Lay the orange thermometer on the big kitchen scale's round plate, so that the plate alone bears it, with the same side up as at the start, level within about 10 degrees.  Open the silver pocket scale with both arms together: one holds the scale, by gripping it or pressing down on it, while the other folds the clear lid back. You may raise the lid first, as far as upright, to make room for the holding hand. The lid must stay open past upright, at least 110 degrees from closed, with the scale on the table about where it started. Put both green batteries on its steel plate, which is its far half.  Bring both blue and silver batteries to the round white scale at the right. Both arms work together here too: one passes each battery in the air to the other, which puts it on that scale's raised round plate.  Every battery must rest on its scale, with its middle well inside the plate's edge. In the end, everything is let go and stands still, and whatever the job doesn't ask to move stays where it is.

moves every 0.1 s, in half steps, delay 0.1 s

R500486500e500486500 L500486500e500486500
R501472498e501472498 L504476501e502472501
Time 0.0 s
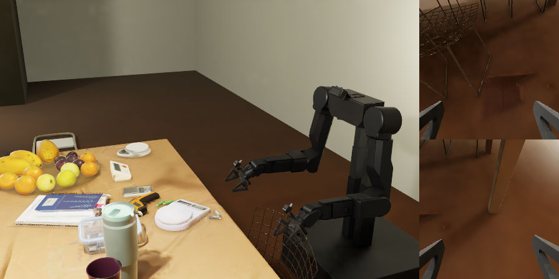C521 R527757769418552478467487593099e636735816 L575756643423551462465516592099e688734677

R501458498e501458498 L504462501e502458501
R500448500e500448500 L502450501e502448501
R500440500e500438500 L502440501e502438501
R500432500e500432500 L502434501e502432501
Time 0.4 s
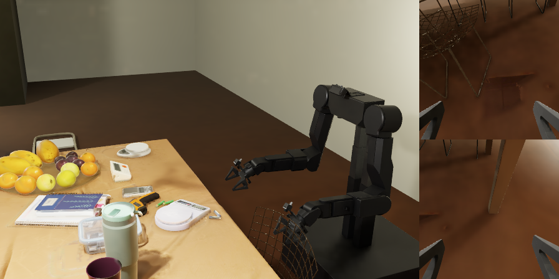C521 R527755769418552478467487593099e636733816 L575754643423551462465516592099e688732677

R501424498e501424498 L500424500e500424500
R498416499e501416498 L499420502e502416501
R498416499e501408498 L500418500e501408503
R497418501e503400499 L500418500e501400503
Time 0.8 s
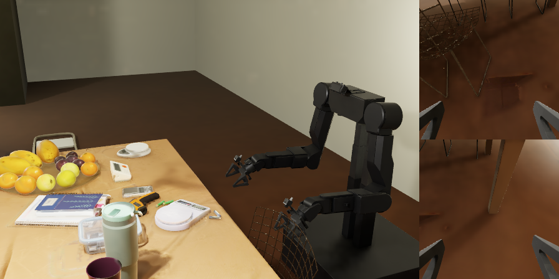C521 R528749769418553478467488594099e636730816 L575748643424552462464515592099e688729677

R497416501e503392499 L501418498e502394505
R499416497e504386495 L501418498e502386507
R498414495e505378493 L501418498e502378511
R498414495e505370491 L499418497e501372513
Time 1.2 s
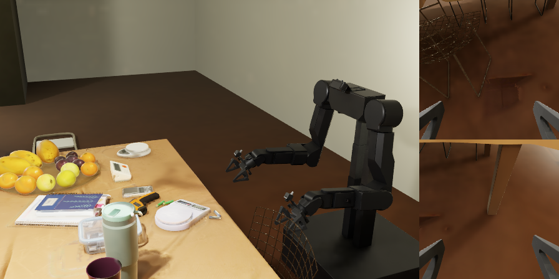C521 R528742770418554479467488594099e636726817 L576742643424553462465515592099e688726676

R495426496e506376489 L497430497e501378515
R495438496e507384486 L497442497e500384517
R495436496e507376486 L499440497e500378517
R496444499e507382486 L501446498e500384517
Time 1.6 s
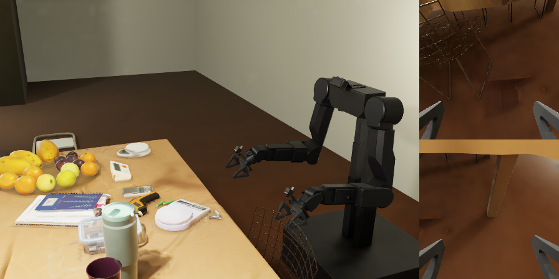C521 R528738770418553478467487594099e635723817 L575737643423552462465515592099e688723675

R495436496e507374486 L501438498e500376517
R496442499e507380486 L501446498e500380517
R495432496e507372486 L498436499e500372517
R494440498e507378486 L499442497e500380517
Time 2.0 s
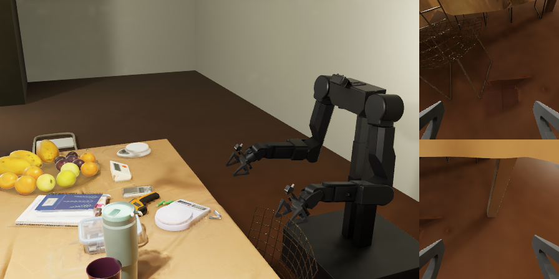C521 R528735770418553479467487594099e635720817 L576734643424552462464515592099e688720675

R495444496e508384484 L499448497e500386517
R495436496e507376486 L500440496e499378519
R496444499e507382486 L501448498e499384519
R497436497e507374486 L501440498e499376519
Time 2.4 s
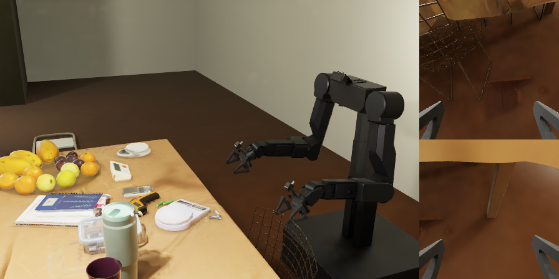C521 R528732770418553478467487594099e635718817 L575731643423552462465515592099e688717675

R496442499e507380486 L501446498e499382519
R495434496e507372486 L500436496e499374519
R495440496e507378486 L500442496e499380519
R495444496e508384484 L499448497e499386519
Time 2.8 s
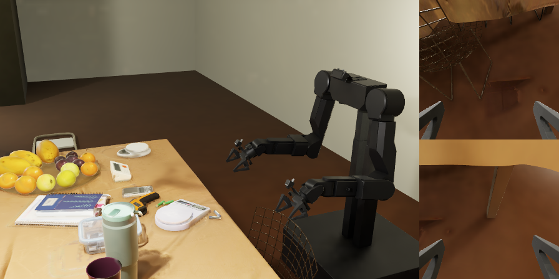C521 R528729770418553479467487594099e635714817 L576728643424552462465515592099e688714675

R495436496e507376486 L499440497e499378519
R497444497e507382486 L501448498e500384517
R495436496e507374486 L500440496e499376519
R497442497e507380486 L501446496e499382519
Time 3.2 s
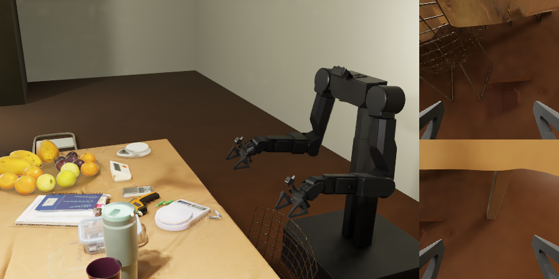C521 R528726770418553478467487594099e635711817 L575725643423552462465515592099e688711675

R495434496e507372486 L500436496e499374519
R495440496e507378486 L501444498e499380519
R495444496e508384484 L499448497e499386519
R495436496e507376486 L500440496e501378520
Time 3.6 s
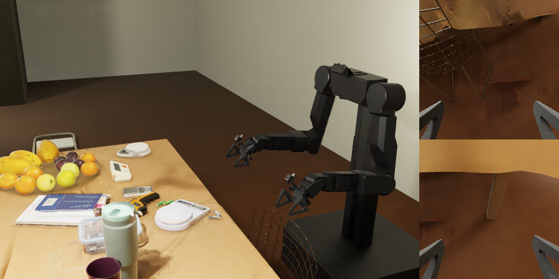C521 R528723770418552478467487594099e635708817 L575722643423552462465515592099e688708675

R496444499e507382486 L501448496e500384517
R494436498e507374486 L499440497e499376519
R496442499e507380486 L501446498e499382519
R495434496e508372484 L500438496e499374519
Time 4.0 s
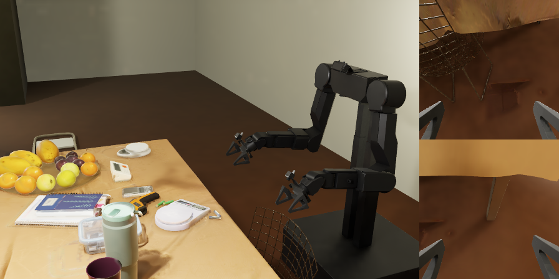C521 R528720770418553478467487594099e635705817 L575719643423552462465515592099e688705675

R494440498e507378486 L500444496e500380517
R494444498e507384486 L500448496e501386520
R494436498e507376486 L500440496e499378519
R496444499e507382486 L501446498e499384519
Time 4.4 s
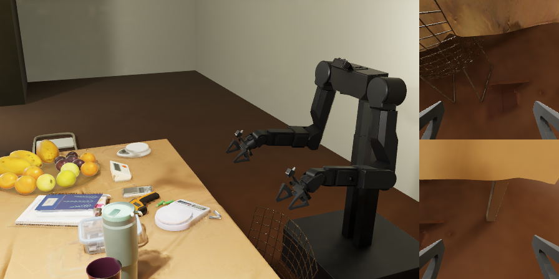C521 R528717769418553478467487594099e635702817 L575716643423552462465515592099e688702675

R494434498e507374486 L499440497e499376519
R497442497e508380484 L501446498e499382519
R495434496e507372486 L500436496e499374519
R494440498e507378486 L500444496e499380519
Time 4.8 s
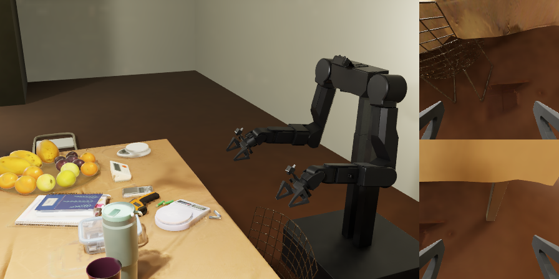C521 R528714770418553478467487594099e635699817 L575713643423552462465515592099e688699675

R495444496e508384484 L499448497e499386519
R495438496e507376486 L500440496e499378519
R496444499e507382486 L501448498e500384517
R496434499e507374486 L499440497e499376519
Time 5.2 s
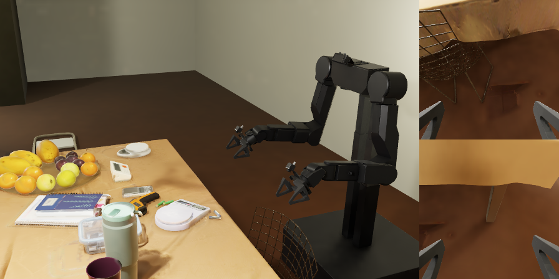C521 R528711770418553478467487594099e635696817 L575710643423552462465515592099e688696675

R496442499e507380486 L501446496e499382519
R494432498e508372484 L500438496e501374520
R494440498e507378486 L501444496e501380520
R494444498e508384484 L499448497e499386519
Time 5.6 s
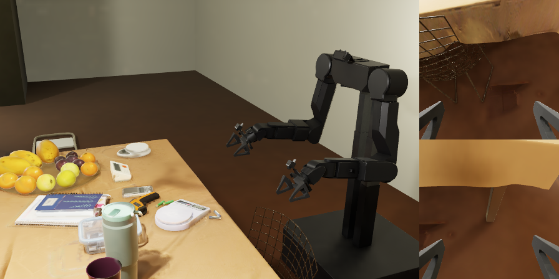C521 R528708770418553478467487594099e635693817 L576707643424552462465515592099e688693675

R494436498e507376486 L499440497e499378519
R496444499e507382486 L501448498e499384519
R494436498e508374484 L499440497e501376520
R496442499e507380486 L501446496e499382519
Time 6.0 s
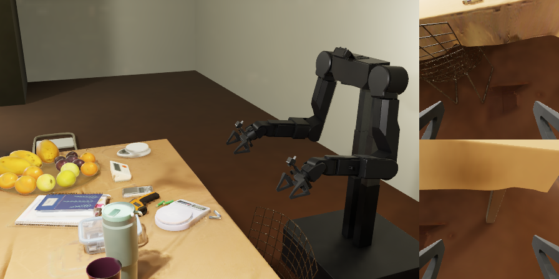C521 R528705769418553478467487594099e635690817 L575704643423552462465515592099e688690675

R494434498e508372484 L500438496e501374520
R496440499e507378486 L500444496e501380520
R494444498e508384484 L499448497e499386519
R494436498e508376484 L499442497e499378519
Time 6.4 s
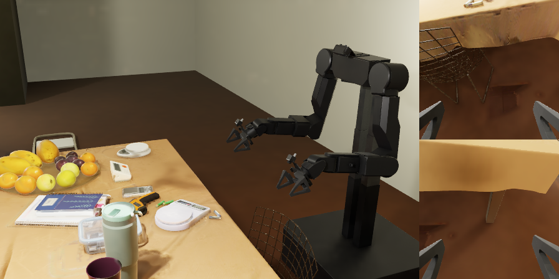C521 R528702769418553478467487594099e635688817 L575701643423552462465515592099e688687675

R496444499e507382486 L501448498e499384519
R494434498e507374486 L501440498e501376520
R496442499e507380486 L501446496e499382519
R494432498e507372486 L499438497e501374520
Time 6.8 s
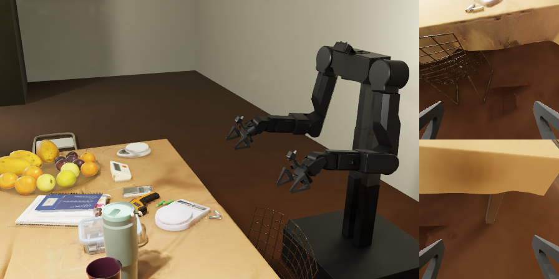C521 R528699770418553478467487594099e635684817 L575698643423552462465515592099e688684675

R495440496e507378486 L500444496e499380519
R495444496e508384484 L499448497e501386520
R495438496e507376486 L500442496e501378520
R496444499e507382486 L501448498e499384519
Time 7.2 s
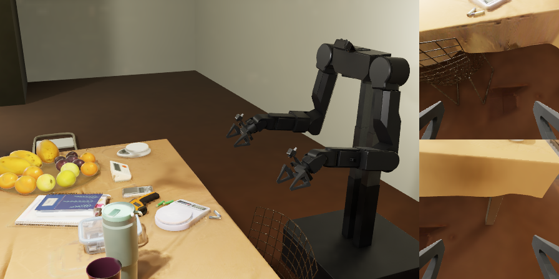C521 R528696769418553478467487594099e635681817 L575695643423551462465515592099e688681675

R496436499e507374486 L501440498e499376519
R496442499e507380486 L501446498e499382519
R494434498e507372486 L500438496e501374520
R494440498e508378484 L500444496e499380519
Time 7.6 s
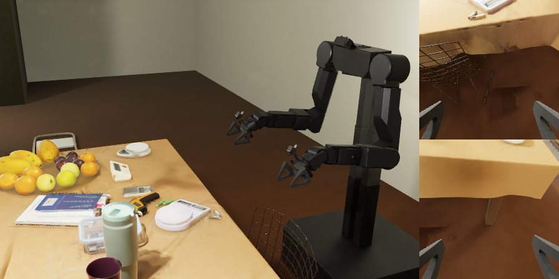C521 R528693770418553478467487594099e635678817 L575692643423552462465515592099e688678675

R495444496e508384484 L500448496e501386520
R494438498e507376486 L500440496e502378518
R496444499e507382486 L501448498e499384519
R497436497e508374484 L499440497e499376519
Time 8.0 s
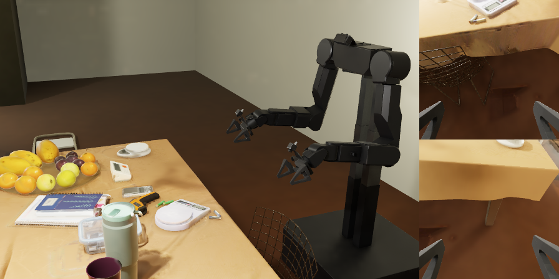C521 R528690769418553478467487594099e635675817 L575689643423552462465515592099e688675675

R496442499e508380484 L501446496e499382519
R494434498e507372486 L500438496e501374520
R494440498e507378486 L500444496e499380519
R494444498e508384484 L499450497e499386519
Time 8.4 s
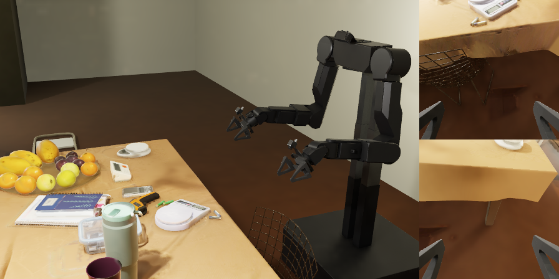C521 R528687770418553478467487594099e635672817 L575686643423552462465515592099e688672675

R494438498e508376484 L500442496e499378519
R496444499e507382486 L501448498e500384517
R496436499e507374486 L501440498e501376520
R496442499e507380486 L501446496e501382520
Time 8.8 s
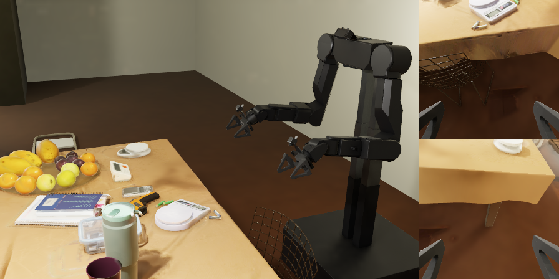C521 R528684769418553478467487594099e635669817 L575683643423552462465515592099e688669675

R495434496e508372484 L500438496e501374520
R494440498e507378486 L500444496e501380520
R495444496e507384486 L499450497e501386520
R494448498e508388484 L499454497e499390519
